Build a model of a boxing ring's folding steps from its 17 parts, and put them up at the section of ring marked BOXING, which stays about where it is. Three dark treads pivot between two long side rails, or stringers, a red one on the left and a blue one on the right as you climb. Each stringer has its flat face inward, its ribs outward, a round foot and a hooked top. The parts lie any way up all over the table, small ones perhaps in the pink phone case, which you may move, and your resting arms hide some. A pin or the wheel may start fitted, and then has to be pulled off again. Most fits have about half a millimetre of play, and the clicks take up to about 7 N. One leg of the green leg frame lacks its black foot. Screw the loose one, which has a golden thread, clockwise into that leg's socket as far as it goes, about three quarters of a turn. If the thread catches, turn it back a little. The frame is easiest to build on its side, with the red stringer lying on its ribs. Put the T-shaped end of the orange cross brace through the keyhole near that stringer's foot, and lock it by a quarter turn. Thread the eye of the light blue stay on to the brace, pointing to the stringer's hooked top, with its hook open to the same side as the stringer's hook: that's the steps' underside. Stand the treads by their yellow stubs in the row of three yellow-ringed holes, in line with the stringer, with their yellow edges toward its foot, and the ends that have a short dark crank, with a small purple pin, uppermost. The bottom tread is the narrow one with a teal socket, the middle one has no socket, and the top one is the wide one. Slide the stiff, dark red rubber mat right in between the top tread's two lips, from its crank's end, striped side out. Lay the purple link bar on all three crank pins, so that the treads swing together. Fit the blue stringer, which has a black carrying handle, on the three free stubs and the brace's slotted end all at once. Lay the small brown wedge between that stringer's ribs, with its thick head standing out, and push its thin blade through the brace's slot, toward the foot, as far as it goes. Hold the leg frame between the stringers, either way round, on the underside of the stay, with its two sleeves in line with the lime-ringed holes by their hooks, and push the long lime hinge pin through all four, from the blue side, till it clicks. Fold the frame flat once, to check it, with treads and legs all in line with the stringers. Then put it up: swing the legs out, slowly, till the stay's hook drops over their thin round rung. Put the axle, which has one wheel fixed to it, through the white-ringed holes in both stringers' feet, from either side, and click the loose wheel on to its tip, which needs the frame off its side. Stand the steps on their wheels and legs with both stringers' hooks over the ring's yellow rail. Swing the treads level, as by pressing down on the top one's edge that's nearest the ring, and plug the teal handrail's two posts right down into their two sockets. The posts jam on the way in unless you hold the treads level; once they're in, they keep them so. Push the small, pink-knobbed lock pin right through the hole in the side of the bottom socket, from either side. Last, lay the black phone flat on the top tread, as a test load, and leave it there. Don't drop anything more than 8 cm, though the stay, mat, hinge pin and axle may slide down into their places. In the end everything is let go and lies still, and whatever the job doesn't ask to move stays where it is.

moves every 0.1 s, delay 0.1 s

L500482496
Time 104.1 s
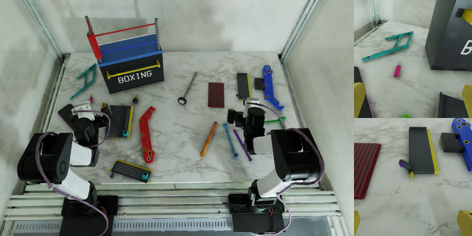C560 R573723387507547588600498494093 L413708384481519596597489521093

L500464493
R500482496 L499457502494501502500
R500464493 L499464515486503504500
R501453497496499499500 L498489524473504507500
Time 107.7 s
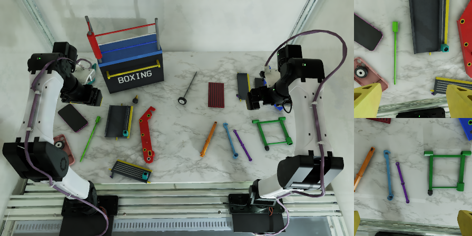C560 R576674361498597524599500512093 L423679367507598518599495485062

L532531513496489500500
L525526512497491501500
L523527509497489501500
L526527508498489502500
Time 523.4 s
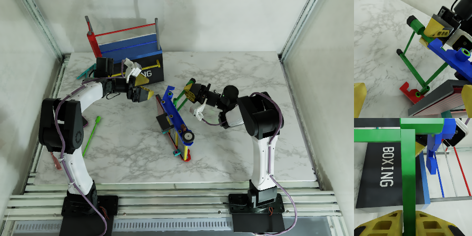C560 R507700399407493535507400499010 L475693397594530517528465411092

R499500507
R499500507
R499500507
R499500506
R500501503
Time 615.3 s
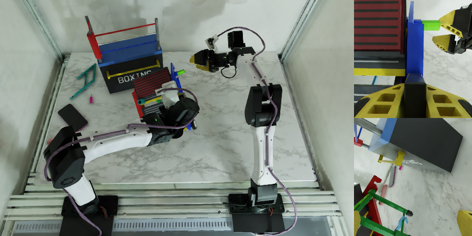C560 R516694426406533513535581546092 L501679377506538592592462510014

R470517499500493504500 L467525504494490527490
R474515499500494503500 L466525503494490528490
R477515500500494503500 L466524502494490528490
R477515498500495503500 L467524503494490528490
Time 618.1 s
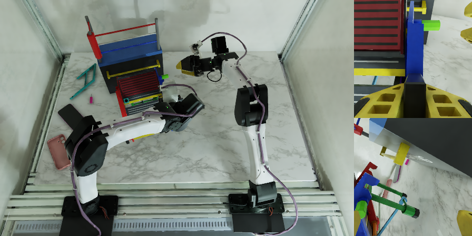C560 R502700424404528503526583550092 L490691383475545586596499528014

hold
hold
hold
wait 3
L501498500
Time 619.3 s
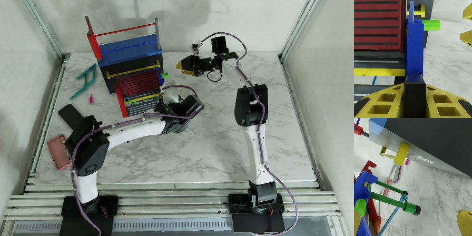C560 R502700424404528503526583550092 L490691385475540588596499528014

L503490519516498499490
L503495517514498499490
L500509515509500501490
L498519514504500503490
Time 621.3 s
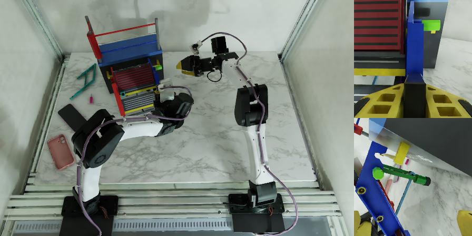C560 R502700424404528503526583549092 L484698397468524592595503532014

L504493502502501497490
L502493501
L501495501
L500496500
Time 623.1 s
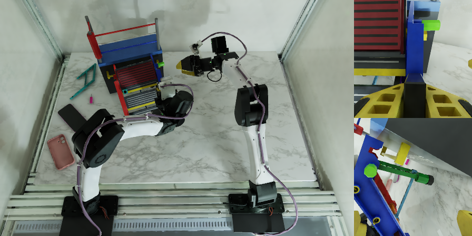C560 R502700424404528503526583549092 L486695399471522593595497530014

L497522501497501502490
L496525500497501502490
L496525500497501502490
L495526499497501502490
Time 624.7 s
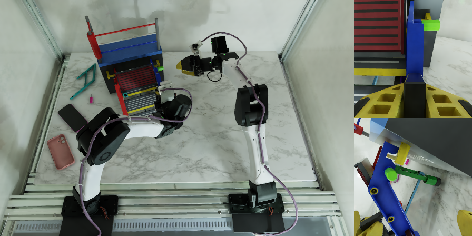C560 R502700424404528503526583550092 L485702399471523593595500530014

L500503500
L500503500
L500503500
L500503500
L500503500
L500503500
L500503500
L500503500
L500502500
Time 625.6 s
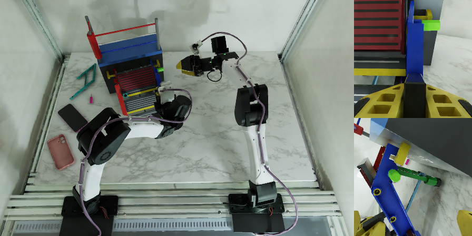C560 R502700424404528503526583550092 L485703399471523593595500530014

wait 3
L500503500
L500506500
L500505500
L500505500
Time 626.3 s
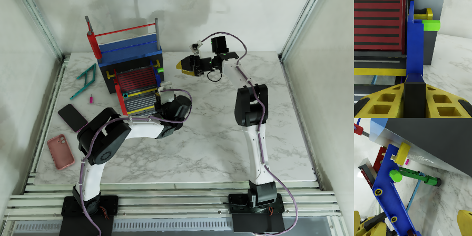C560 R502700424404528503526583550092 L485704399471524593595500530014

L500504500
L500504500
L500504500
L500505500
L500504500
L500504500
L500504500
L500504500
L500504499
L500504499
L500504499
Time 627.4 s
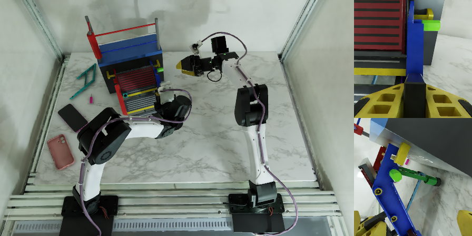C560 R502700424404528503526583550092 L484703399470523593595500531014

L501504499
L501504499
L500502500500501500514
L500501500
L500500500500500500533
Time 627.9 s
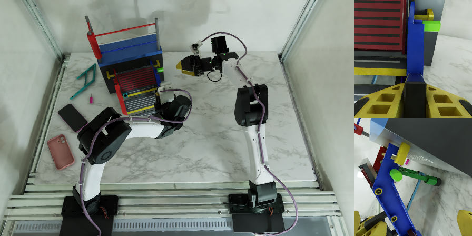C560 R502700424404528503526583550092 L484704399470523593595499531020

L500496500500501501522
L500493500500501501511
L501493499
L500494499
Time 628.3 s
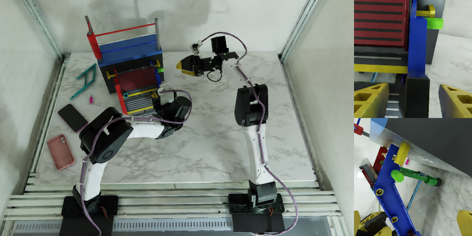C560 R502700424404528503526583550092 L484705400470523592595498531047

L500494499
L501494499
L500494499
L500494499
L500494499
L500494499
L500495499
L500495499
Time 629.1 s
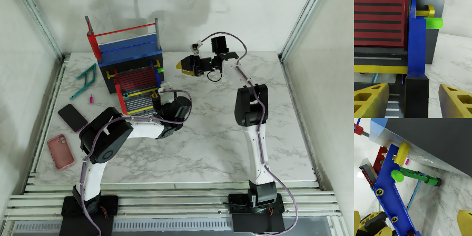C560 R502700424404528503526583550092 L484705400470523592595500531047

L501495499
L501495500
L501498500
hold
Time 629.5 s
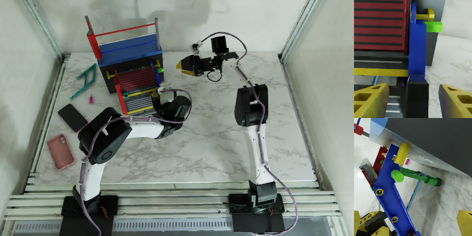C560 R502700424404528503526583550092 L484704399470523593595499531047

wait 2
L499502491499498501500
L498502482498497501500
L496503475497496504500
L494504470496495506500
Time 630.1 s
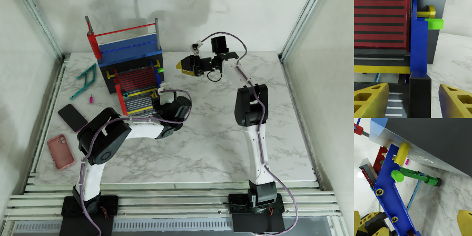C560 R502700424404528503526583550092 L484704398470524592595501531047

L501503467490503515500
L506503466483510523500
L499486470478517527488
L491472475474521528488
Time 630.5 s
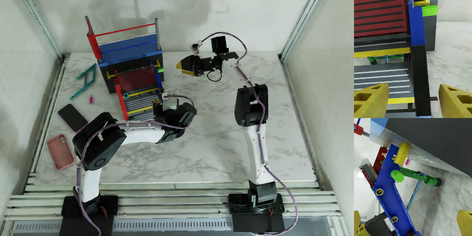C560 R502700424404528503526583550092 L486704390471529591596512527047

L469464486472521526493
L452464494471519524500
L437478499468517523500
L433490498465517521500
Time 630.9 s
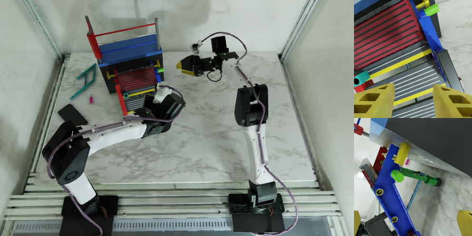C560 R502700424404528503526583550092 L479692384480545587593537503036

L436505491461520518500
L439512487459521514500
L444514483458524507500
L450514481458526501500
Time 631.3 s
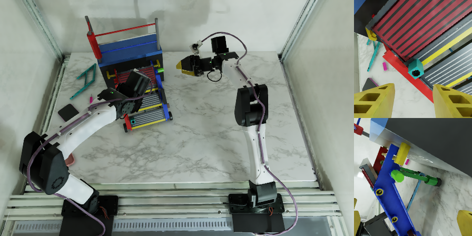C560 R502700424404528503526583550092 L451689385479571567584548475036

L463510486467524495500
L475507493475521492500
L484508500480519490500
L485509506483516489500
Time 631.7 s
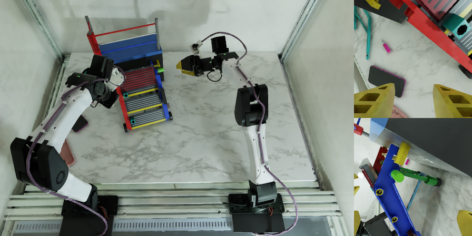C560 R502700424404528503526583550092 L433689382490588546580535451036

L480511515486512489500
L477512520490509489500
L475512526492508489500
L474511528494507488500
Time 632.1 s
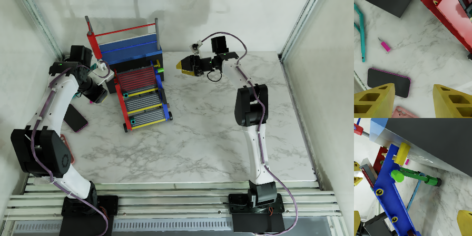C560 R502700424404528503526583550092 L424690386499593537579523443036

L475513530496507489500
L476517530497507489500
L478520530497507489500
L477521531498507489500
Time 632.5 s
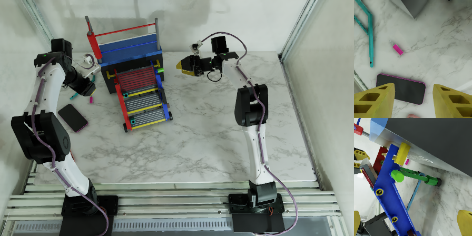C560 R502700424404528503526583550092 L411693395508594534579515441036

L478524531499506490500
L479526529500506490500
L481528528500507490500
L481528530501507490500
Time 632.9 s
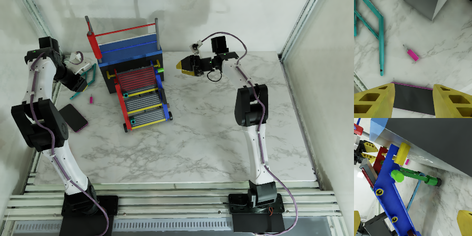C560 R502700424404528503526583550092 L401698404515593534579510439036

L471540534501505490500
L463553537500504490500
L463560532498502491500
L468559525497500492500
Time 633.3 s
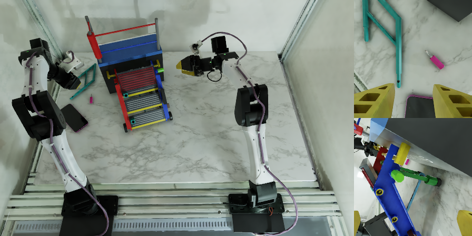C560 R502700424404528503526583550092 L389709414520591535578507437036

L486540514498500493500
L499520510500501494500
L506509507501502495500
L506507507501502495500
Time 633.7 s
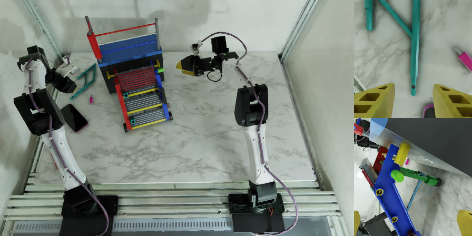C560 R502700424404528503526583550092 L382720417522592533579503439036

L505508506501502495500
L506509506501502495500
L505511503499502496500
L504512501498501497500
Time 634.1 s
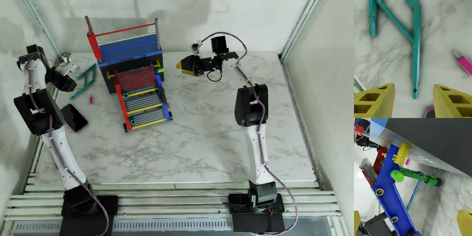C560 R502700424404528503526583550092 L383719418524591535578503438036

L502508500
L502502499
L501498500
L500498500
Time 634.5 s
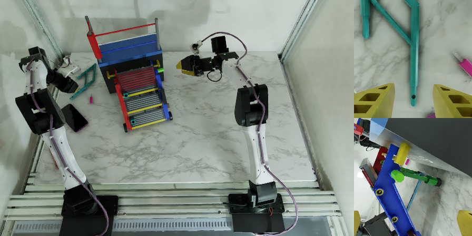C560 R502700424404528503526583550092 L383722419526590534578501437036

hold
hold
hold
hold
hold
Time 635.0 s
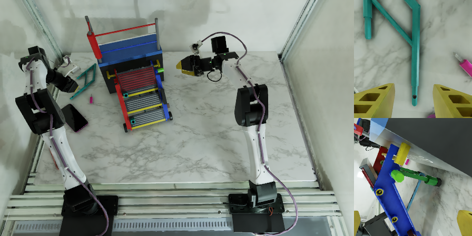C560 R502700424404528503526583550092 L383721419526590534578501437036

hold
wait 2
L501509509502499501500
L502517517504499502500
L501518518504499502500
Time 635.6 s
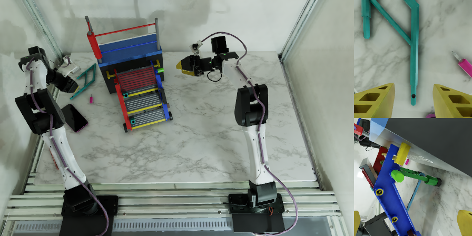C560 R502700424404528503526583550092 L383721419526590534578501437036

L504524516
L506525511501499500500
L506524508
L504524508
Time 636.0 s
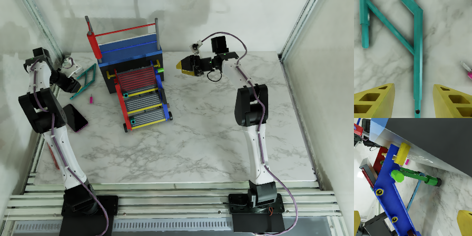C560 R502700424404528503526583550092 L385726422526590535577503436036

L504523507
L503521507
L504519505499498500500
L504519503498498499500
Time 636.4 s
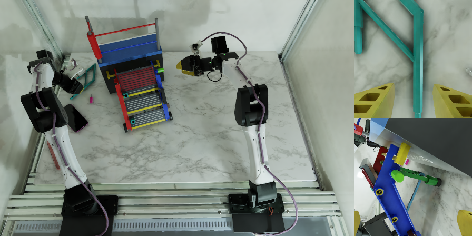C560 R502700424404528503526583550092 L385729423526590535577503436036

L504519502497498499500
L504518501
L503511502
L502506503
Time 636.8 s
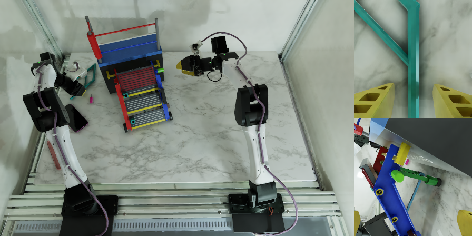C560 R502700424404528503526583550092 L387734423528590533577500436036

L501506503
L500506503
L500506503
L500506503
L500506502
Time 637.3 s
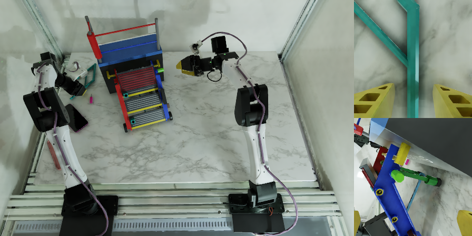C560 R502700424404528503526583550092 L387734424527590533577500436036

L500506501
L500505499
L499503500
L499502499
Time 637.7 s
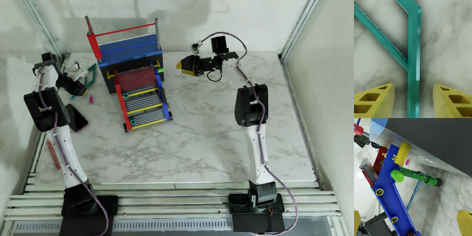C560 R502700424404528503526583550092 L387735424527590534578500437036

hold
hold
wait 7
L499500499499500501464
L499500499499500501464
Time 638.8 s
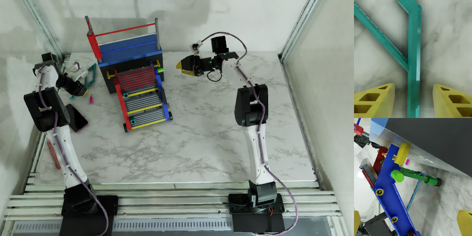C560 R502700424404528503526583550092 L387735424527590534578500437024

L499500499500500500487
L499500499500500500490
L499500499500500500490
L499500499500500500490
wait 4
L500490496
L500480493
L501465478
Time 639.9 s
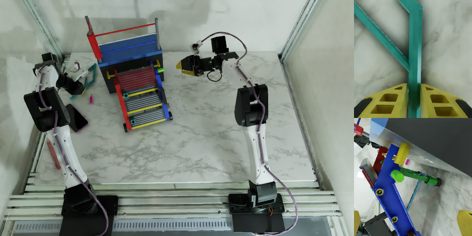C560 R502700424404528503526583550092 L387735424527590534578500437010

L502450464
L502434452505501501490
L498420453511502503490
L499415455517504505490
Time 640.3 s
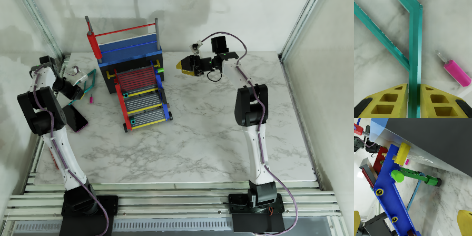C560 R502700424404528503526583550092 L390729411527592528578496438010

L501417460521505506490
R498490479500499493460 L510429459521507506490
R495480457500497486460 L516439460522508506490
R496469437499495484460 L523447461522510506490
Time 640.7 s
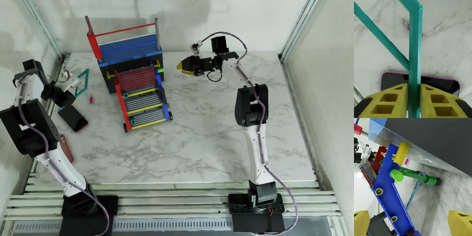C560 R503699423405531504528582549064 L391711392523590537577507437010

R496461426499492485480 L528451462524512506490
R499464423498492489489 L536455467526516506490
R504474426496492492500 L543459469528519505490
R506480427494493495500 L555463476529525505490
